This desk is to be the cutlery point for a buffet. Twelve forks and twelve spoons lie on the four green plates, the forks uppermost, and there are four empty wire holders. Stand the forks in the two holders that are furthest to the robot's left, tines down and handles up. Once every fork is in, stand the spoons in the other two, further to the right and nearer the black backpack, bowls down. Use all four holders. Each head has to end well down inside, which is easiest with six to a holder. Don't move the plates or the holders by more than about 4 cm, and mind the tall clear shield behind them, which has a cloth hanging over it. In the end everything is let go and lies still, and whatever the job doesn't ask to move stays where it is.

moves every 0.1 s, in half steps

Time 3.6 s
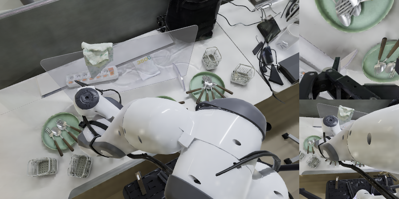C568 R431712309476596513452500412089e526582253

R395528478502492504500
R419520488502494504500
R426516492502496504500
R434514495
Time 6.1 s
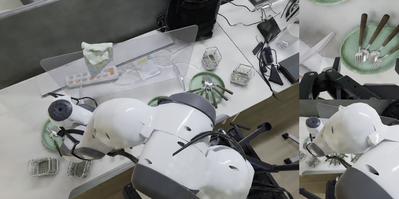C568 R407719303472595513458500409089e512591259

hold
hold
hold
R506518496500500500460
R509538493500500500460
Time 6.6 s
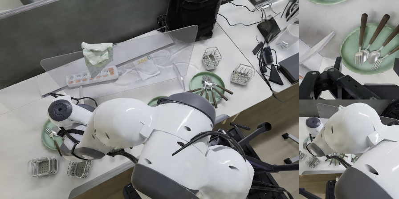C568 R407719303472595513458500409085e512591259

R513562489500500500460
R515580485500500502462
R517588483500500502472
R519590483500500502482
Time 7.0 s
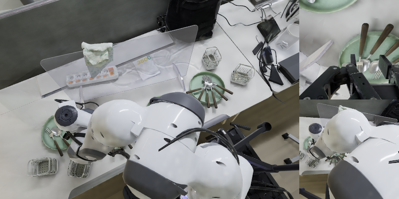C568 R409730301473595513458500409040e507596261

R517584485500500502492
R513572489
R511558491
R506536494
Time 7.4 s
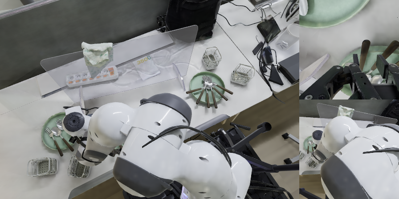C568 R410742299473595512458500409036e502601263

R502528498
R500522500
R498520502
R498522502
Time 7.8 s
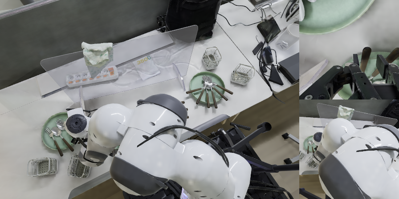C568 R411745299473595512458500409036e500603263

R496518502
R496518502
R494518504
R494520504
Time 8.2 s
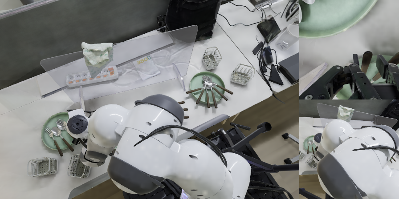C568 R411748299473595512458500409036e498605263

R494514504
R496510502
R496504502
R496500502
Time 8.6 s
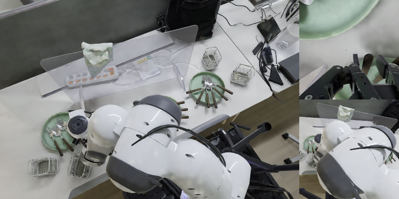C568 R410750299473595512458500409036e497606264

R496498502
hold
hold
hold
hold
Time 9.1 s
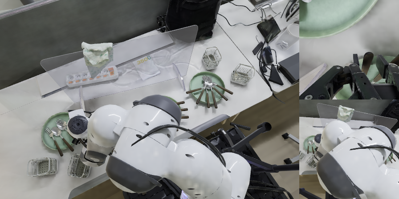C568 R410749299472595513458500409036e497606264

hold
R502500500500500500464
R502500500500500500464
R502500500500500500467
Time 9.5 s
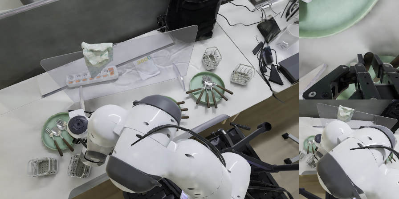C568 R410749300472595513458500409018e497606264

R502500500500500500478
R502500500500500500486
R502500500500500500486
R502500500500500500486
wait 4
R502492498
R502484498
R500468498
R500452498
R498428494498506496490
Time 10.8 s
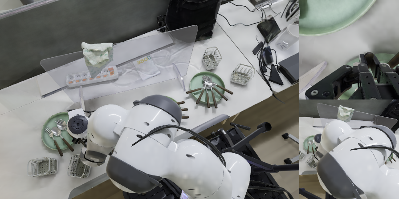C568 R410748300471595513458500409014e497606264

R499412488496510494490
R494404473493522485490
R489402461489534481490
R480412450486542479490
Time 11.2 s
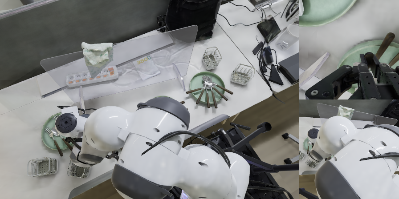C568 R407737298478596514448500414014e501600259

R474424448484546477490
R474438448482548477490
R471446454480550478490
R469450456478550478490
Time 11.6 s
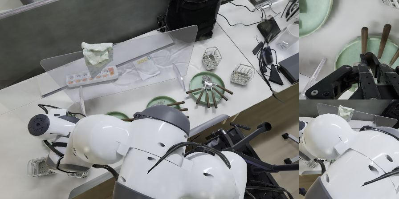C568 R403728291491599510429500429014e501597253

R467452455475550480490
R463452453473548482490
R460456451471548482490
R458456447471548484490
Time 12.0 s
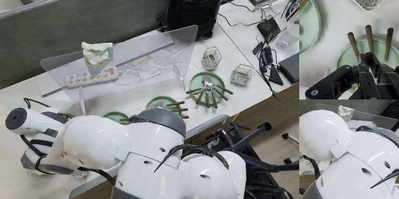C568 R400720286500600501414500449014e500598252

R454456444469548486490
R452452440467546487490
R451450438465546487490
R451446436465546489490
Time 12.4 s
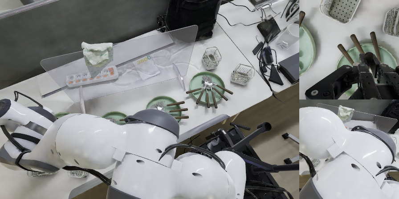C568 R394714280504599488404500472014e497601253

R449444436465546491490
R451442436462546495490
R451440436462546497490
R453438436460546499490
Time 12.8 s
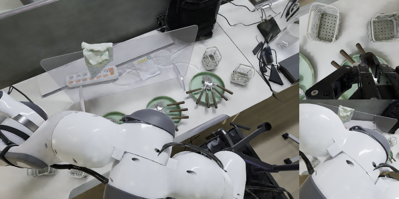C568 R388707273501597474400500496014e495603253

R455436436460546501490
R457436437460544503490
R459436437460544503490
R460436439460542505490
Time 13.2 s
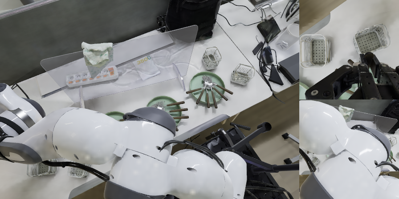C568 R382700266491591460402500520014e496603255

R462434439459544509490
R462434443461544513490
R468436445463544515490
R476440444463544515490
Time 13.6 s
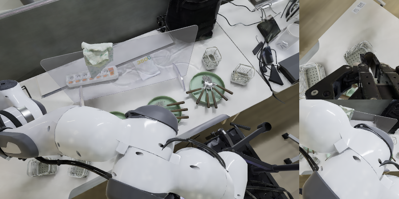C568 R374695261476583449409499542014e497602255

R482444443465542517490
R482450441467540518490
R484456441471536518490
R488462445475530514490
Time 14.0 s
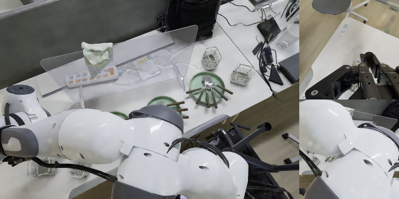C568 R368691255458573445420499560014e500599254

R494468451481522511490
R497472460485514509490
R497474464489508509490
R496474468491506507490
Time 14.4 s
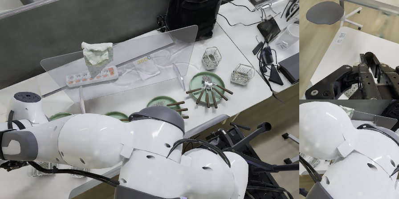C568 R366690252452569446425501567014e501598253

R498476470491504507490
R496476470493502508490
R496478470493502508490
R496480470494500506490
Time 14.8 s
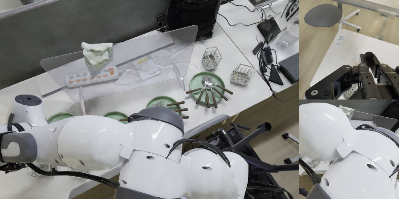C568 R365690250450568446427501568014e501598253

R498480474494500506490
R500480476494500506490
R500480480496500506490
R500480480496500506490
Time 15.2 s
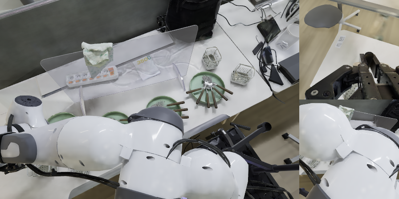C568 R365690249450567446427501568014e501598253

R502480480496498506490
R502480478496498506490
R503482482496498506490
R505486488
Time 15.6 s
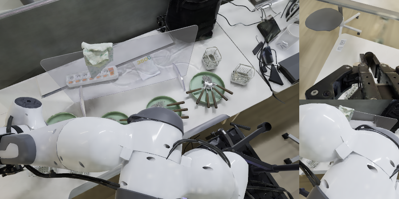C568 R364689247449565444427501568014e501598253

R506490496
R506494502
R504498504
hold
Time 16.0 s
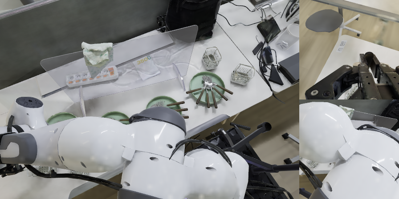C568 R365688247448565444427500568014e502597252

hold
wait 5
R500516500
R502532500
R504556504
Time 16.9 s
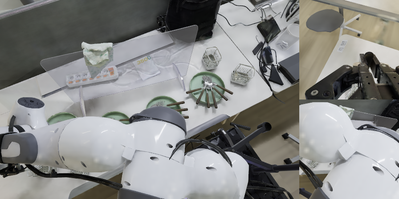C568 R366689247449565444426500568014e502597253

R503576508
R501586512
R499582512
R495572510
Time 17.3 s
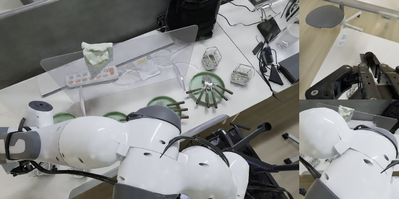C568 R368700248449565444426501568014e499600254

R493556510
R491544507
R492536505
R490530505
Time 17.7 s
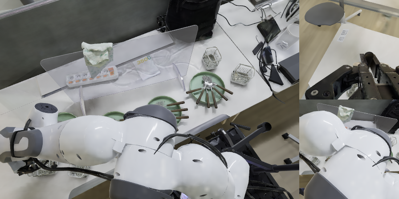C568 R368706248449565444426501568014e497602256

R490526505
R490526505
R490526505
R490528505
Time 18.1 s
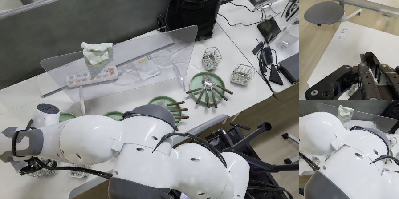C568 R369708249449565444426501568014e497603256

R490524505
R488518505
R488512505
R488508503
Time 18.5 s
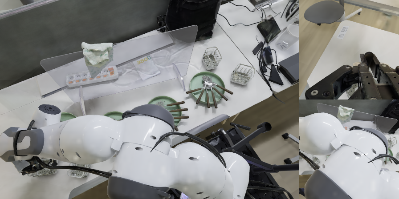C568 R369710249449565444426501568014e496604257

R486508503
R486508503
R488508503
R488506503
R490504503
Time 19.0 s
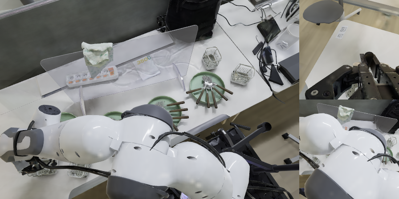C568 R368711249449565444427500568014e496604257

R494500504
R496500502
hold
hold
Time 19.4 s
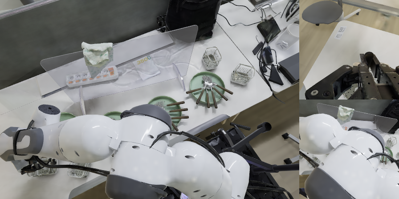C568 R367711249448565444427500568014e495605257

hold
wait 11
R504500498500500498516
R502500498500500498516
R504500498500500498516
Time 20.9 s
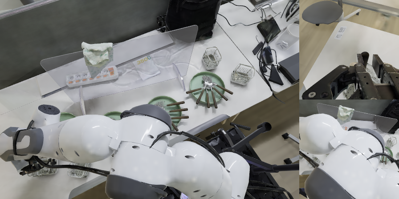C568 R367711249448565444427500568027e495605257

R502500498500500498507
R502500498
R502500498
R502500498
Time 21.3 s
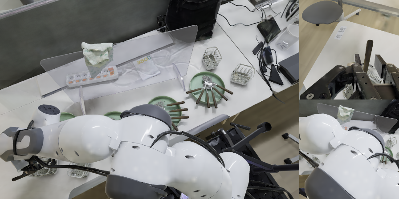C568 R367711249448565444427500568030e495605257

R504500498
R504500500
R504500500
hold
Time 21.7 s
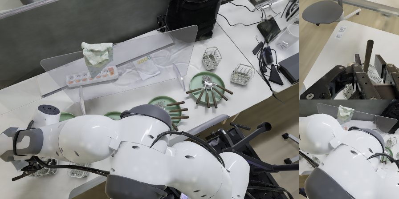C568 R367711249448565444427500568030e495605257

R508486505
R511474509
R519450517502498498500
R526430524502496498500
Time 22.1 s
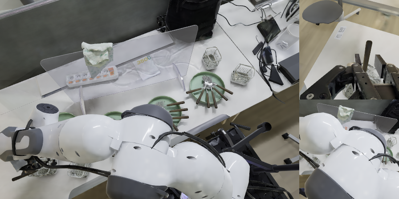C568 R367708250449566444426500568030e496604257

R534428533507484492500
R539434539513474489500
R537462543519464485500
R525486542521460486500
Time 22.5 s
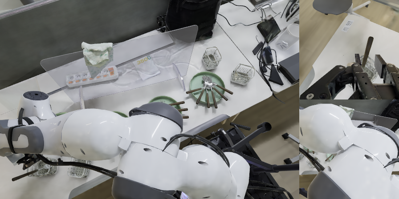C568 R373700255459571443419500559030e500600256

R515508539523456486511
R507520537523454486511
R499528538525454488517
R493530540527454490508
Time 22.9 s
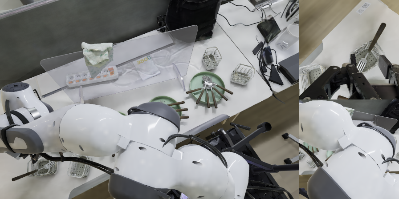C568 R379701261480583448407501537047e497603257

R493526542527454492515
R495522544528450496508
R497518544528448498515
R499518546528446500509
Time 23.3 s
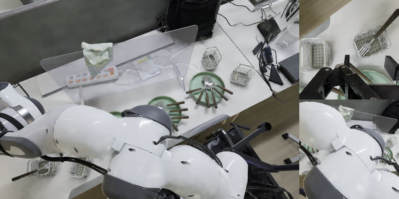C568 R381703267495591459401502516064e494607257

R499518544528446502515
R499520544528446502509
R501522540528446504514
R501522538528446506508
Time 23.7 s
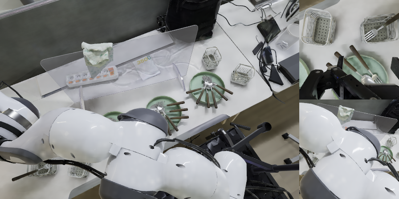C568 R384705274504596474400502493082e492608256

R501524536527444508510
R499526538527444510500
R501530536527444512500
R506532533527446514500
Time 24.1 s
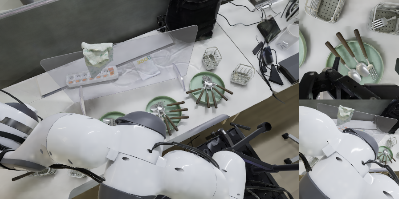C568 R384708280505599490405502469089e491608254

R508522521519458511500
R513516515515462511500
R513510515513464511500
R513508515513464511500
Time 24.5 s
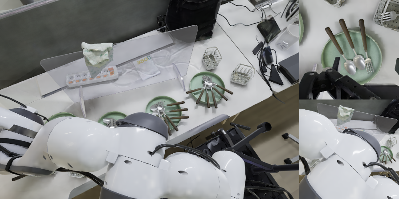C568 R384712283501600499411501454089e492606252

R513508511511470509500
R511508509511470509500
R511508509511470509500
R510506507509474509500
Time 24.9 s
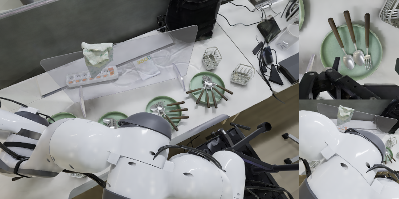C568 R385713285498600505416501445089e494604252

R510506505508478507500
R508504505506480506500
R506502502504482504500
R506500500502486504500
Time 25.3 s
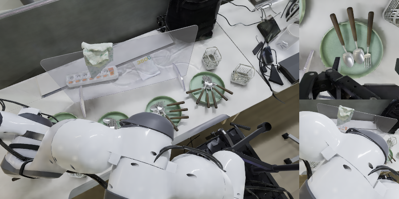C568 R385714286495600508420501441089e495603251

R504498498502488502500
R502498498502490502500
R502498498502490502500
R502498498500490502500
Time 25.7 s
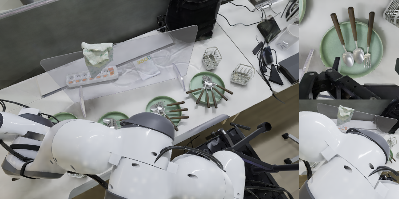C568 R386714286495600508421501439089e495602251

R502498498500492502500
hold
hold
hold
